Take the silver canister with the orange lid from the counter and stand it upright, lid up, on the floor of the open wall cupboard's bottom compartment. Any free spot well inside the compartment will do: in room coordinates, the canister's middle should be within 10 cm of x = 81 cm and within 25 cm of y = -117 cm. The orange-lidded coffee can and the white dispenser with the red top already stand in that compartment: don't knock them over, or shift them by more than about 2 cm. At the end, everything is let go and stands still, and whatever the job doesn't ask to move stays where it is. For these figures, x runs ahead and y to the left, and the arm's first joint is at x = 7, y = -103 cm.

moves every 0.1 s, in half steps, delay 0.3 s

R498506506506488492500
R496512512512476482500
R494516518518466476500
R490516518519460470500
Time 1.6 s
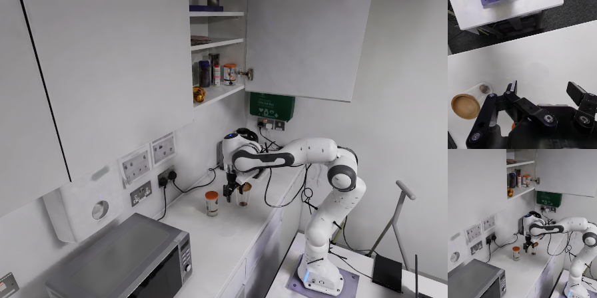C526 R515712546507600498432504427088e621641502

R488514520521458468500
R488510520519458468500
R488510522519458468500
R488508522519458468500
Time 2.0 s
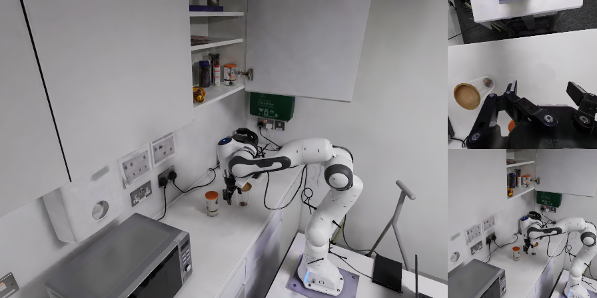C526 R515715548515599507442514419088e617640504

R488508524519458468500
R486508522519458466500
R486506522517458466500
R486506522517458466500
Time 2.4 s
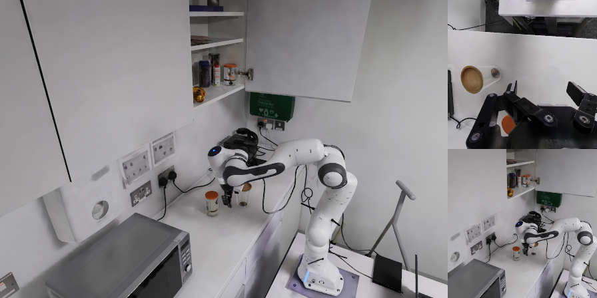C526 R513718551527593524466532412088e609640507

R484506522517458466500
R484506522517458466500
R484508522517458466500
R482508522517458466500
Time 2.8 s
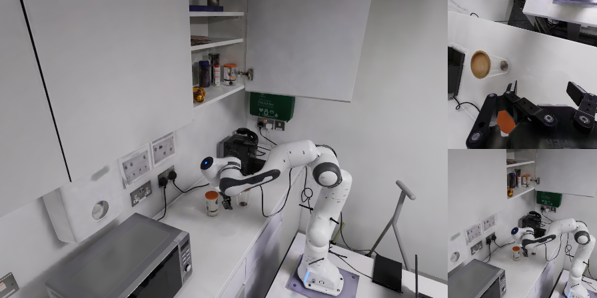C526 R512721554534586537487543411088e604640508

R482508522517458466500
R484508520517458466500
R486510520517458464500
R488510520517458464500
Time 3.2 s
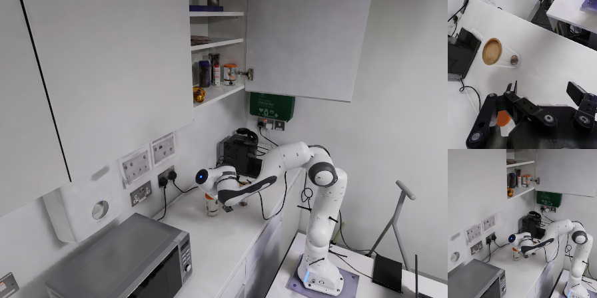C526 R509724557538576554516552416088e598641510

R486510520519460464500
R486510520519460464500
R484512520519460464500
R484512518519460464500
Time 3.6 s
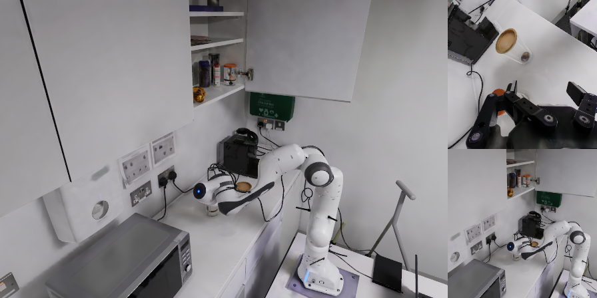C526 R506726560536565567541553426088e593642511

R482512518519460464500
R480512518517460464500
R476512516517460464500
R474514516517460464500
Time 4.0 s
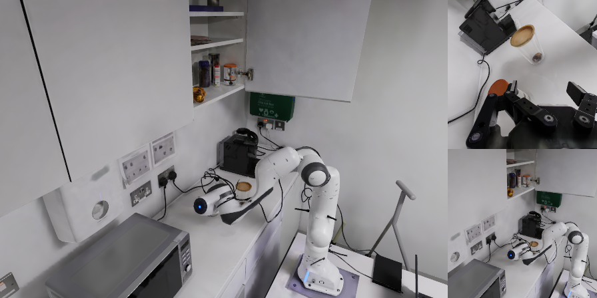C526 R504729563532552579564550441088e590643511

R470516515519460464500
R468518515519460464500
R466520515519460464500
R464520513519460464500
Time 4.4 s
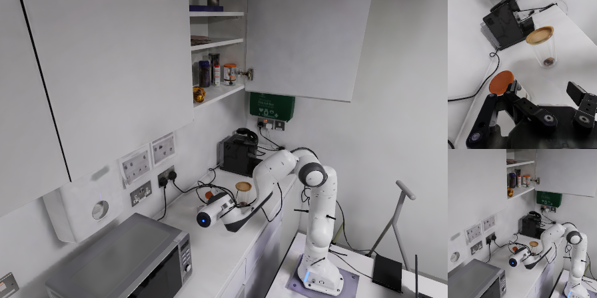C526 R501732566524539589581542459088e586644512

R462520513519460464500
R462520511521462464500
R462520509521464466500
R464518507519468470500
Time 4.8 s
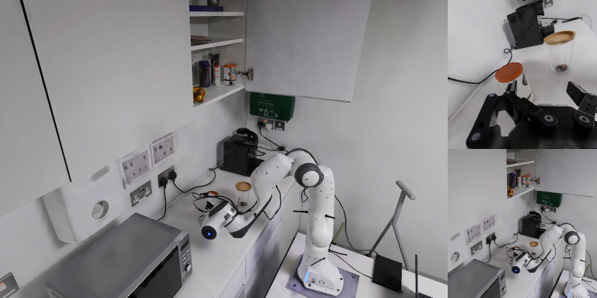C526 R496735568513527596594529480088e583646513

R470516505516472474500
R474510504514478480500
R478506504512480484500
R478504504512482486500
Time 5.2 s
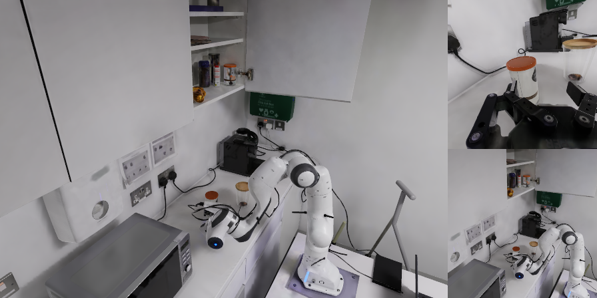C526 R491739570499516599599514498088e579648514

R480504504512484486500
R480506504510484486500
R484504504508488488500
R490500502506492492500
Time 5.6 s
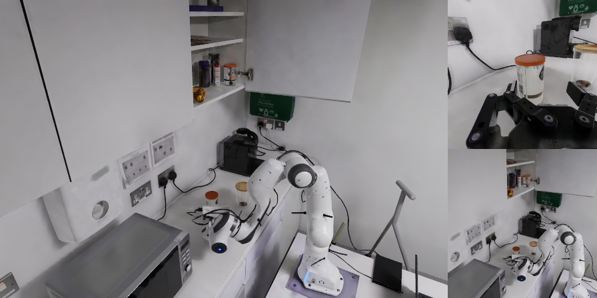C526 R488740571491511599599506508088e577649515

R492498502504494494500
R494494500504496496500
R496494500
R496494500
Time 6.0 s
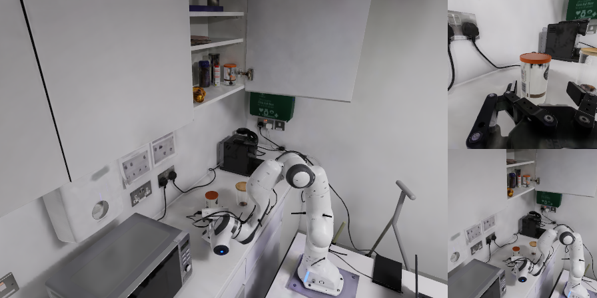C526 R486742571487508599599501512088e575649515

R498494500
R500496500
hold
hold
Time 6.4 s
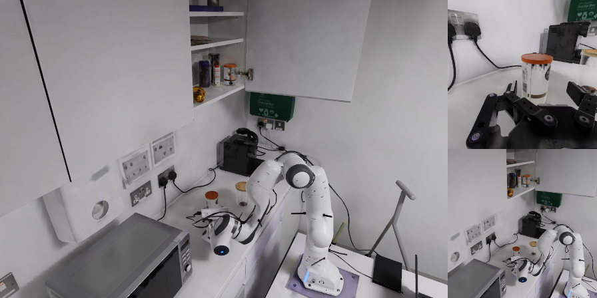C526 R485742571487508599599500513088e575650515

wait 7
R497502530
R491510558
R487516576
R487522582
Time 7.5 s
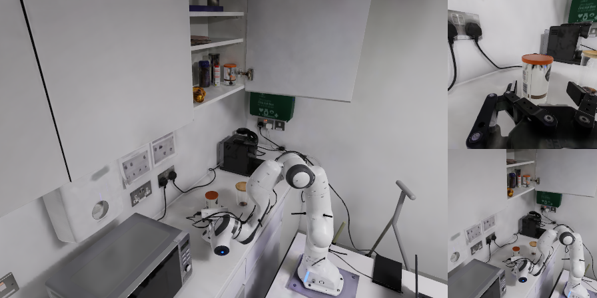C526 R485741571486507599599500514088e575649515

R485526574
R483528562
R481528550
R481526542
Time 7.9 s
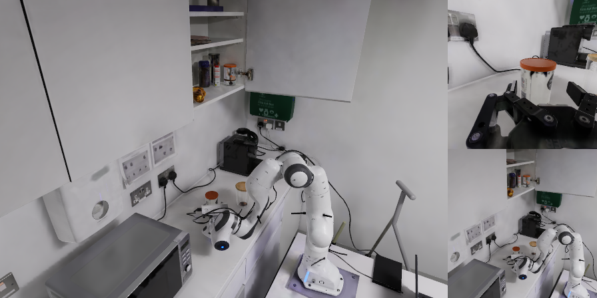C526 R485741581485505599599499515088e575650517

R481524536
R483520532
R483520530496502504500
R485518530
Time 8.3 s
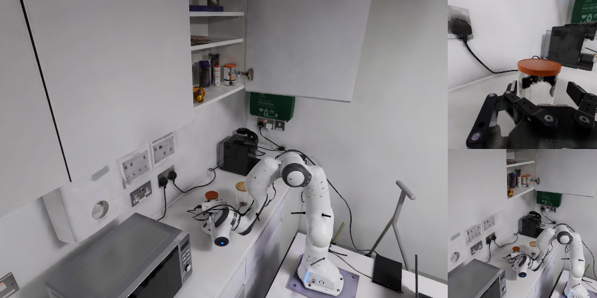C526 R484742587485505599599498515088e574650520

R485520530
R485520530
R484520524
R486520518
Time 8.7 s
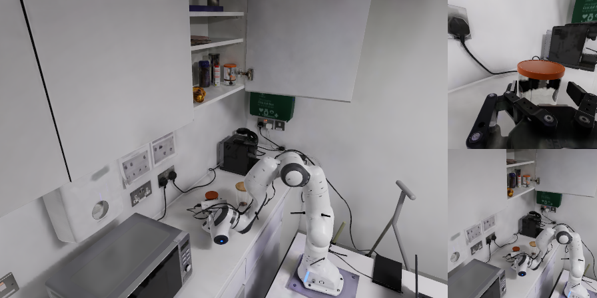C526 R484742590485505599599498515088e574651521

R486520512
R486518510
R486518510
R486518510
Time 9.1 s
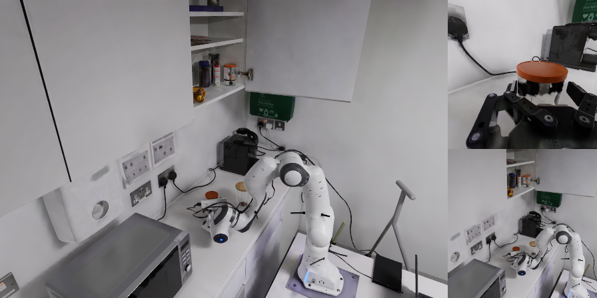C526 R483742593486505599599498514088e573651522

R490518510
R492514508
R496508502
R498502498
R500498494
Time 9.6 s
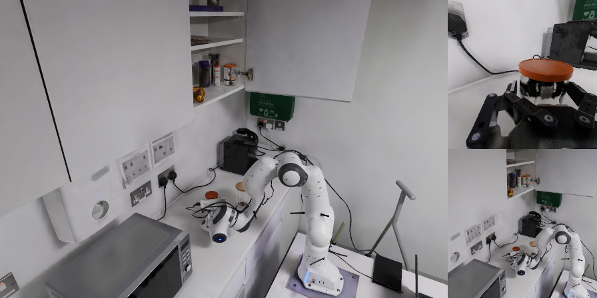C526 R482744594486506599599499514088e572652522

R502496496
R504496498
R504496500
R504496500
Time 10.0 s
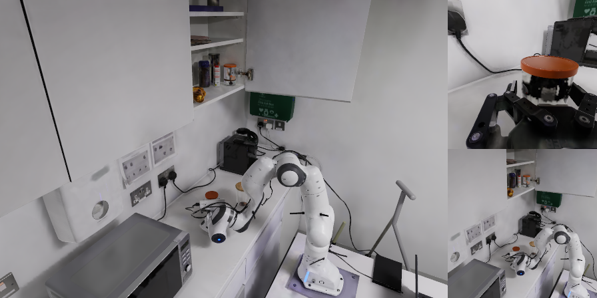C526 R481745594486507599599500514088e571653523

R504496500
R504496498
R504496498
R504496498
R504496498500500500460
R504496498500500500460
R504496498500500500460
R504496500500500498460
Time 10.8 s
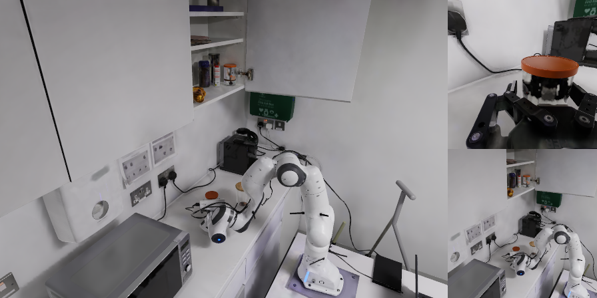C526 R481745594486507599599500514088e571653523

R504498500500500498460
R504498500500500500460
R502498500500500500460
hold
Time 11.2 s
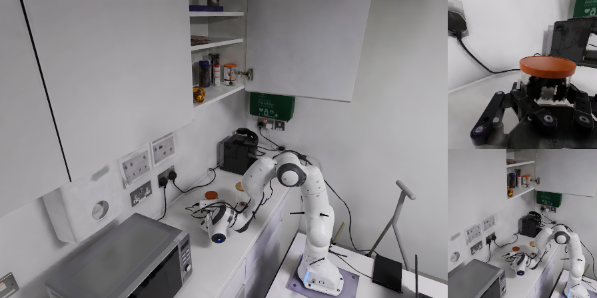C526 R481745594486507599599500514072e571653523

hold
hold
hold
R500472500
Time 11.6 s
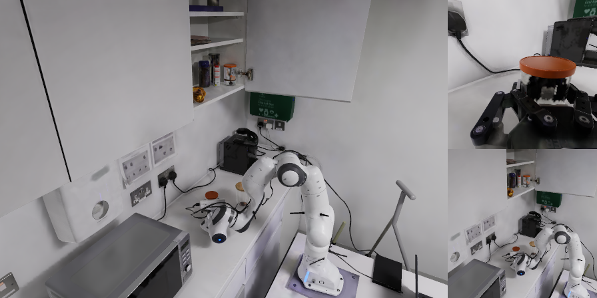C526 R482745594486507599599500514072e572652523

R502446502
R506402502
R510372504
R518350504
R526340504
R532340505496502494490
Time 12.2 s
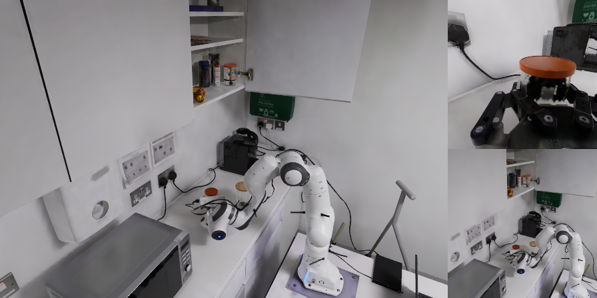C526 R481737594486506599599501514072e576650521

R536344507496500494490
R538348511496500494490
R538350515
R540352517
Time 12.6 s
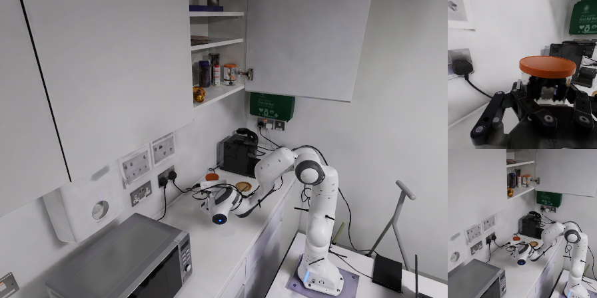C526 R483713595486505599599502514072e590643515

R540354519
R538352521496498496490
R534350523496496498490
R532350525496494498490
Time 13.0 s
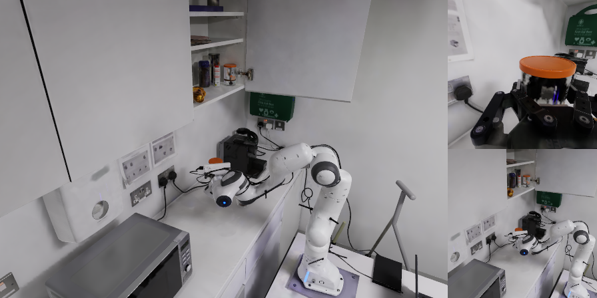C526 R489689597486505599599501514072e605640509

R530350527494494498490
R531350529494492496490
R529350532494492496490
R527348534496490496490
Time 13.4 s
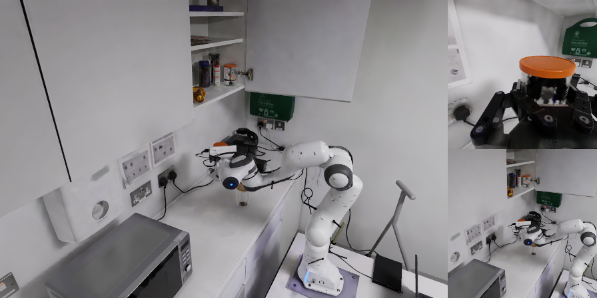C526 R495669599485505599599501515072e616640504

R527348536496490496490
R523350538496488498490
R521350540496486498490
R517348540496484496490
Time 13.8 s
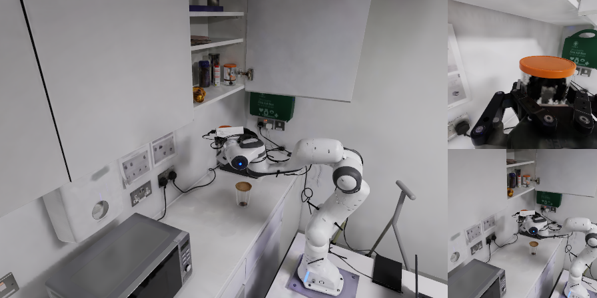C526 R502643603481505598598501519072e626642501

R515346540496484496490
R509344540498482496490
R505344538498482496490
R497344536498480496490
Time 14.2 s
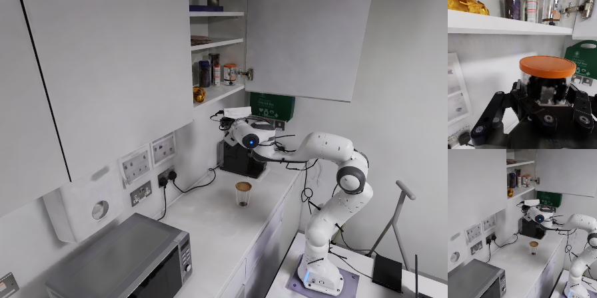C526 R508620607476506597597501524072e631642500

R489342536498480496490
R475344534498480496490
R467346535498480496490
R457370531500482496490
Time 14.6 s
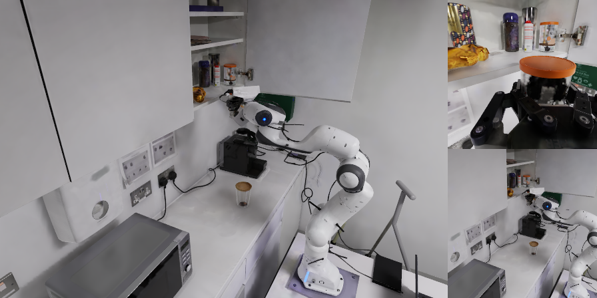C526 R515597610468506595595501532072e632642503

R450390527502486496490
R450430523502490496490
R450460519500494496490
R456482517
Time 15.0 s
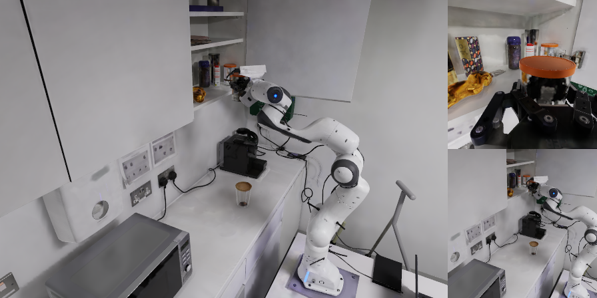C526 R518576612460507592592502540072e628641508

R462492515
R466496513
R470498513
R474498510
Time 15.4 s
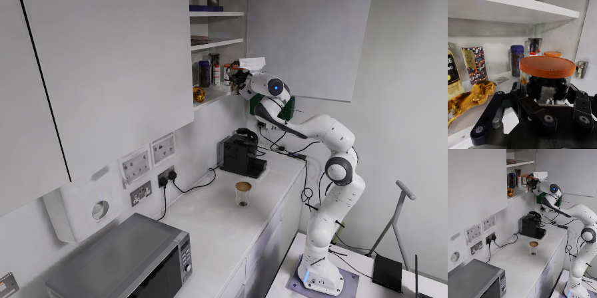C526 R515570613458506591591501542072e623640511

R482498506
R492496502
R500496500
R506498500
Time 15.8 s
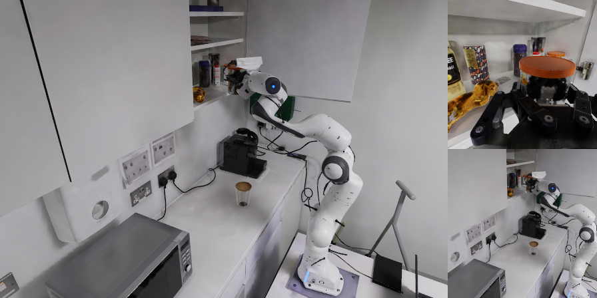C526 R512570614457507590590500543072e621640513

R508500500
R506502500
R504504498
R502504498
